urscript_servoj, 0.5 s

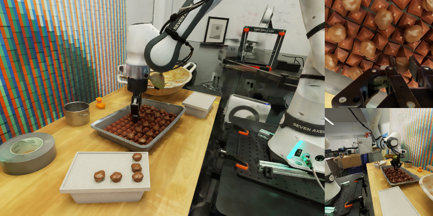R joints -4 29 15 -121 -12 150 -5, 561 121 50, -1 2 -100, -42 90 2, 23. Camera 213 680 414, 35 -83 -43, -90 -43 9
servoj([-0.0726, 0.5105, 0.2701, -2.1177, -0.2060, 2.6161, -0.0944])
rq_move(183)

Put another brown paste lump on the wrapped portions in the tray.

servoj([-0.0533, 0.5243, 0.2505, -2.1077, -0.2399, 2.6172, -0.0676])
rq_move(184)
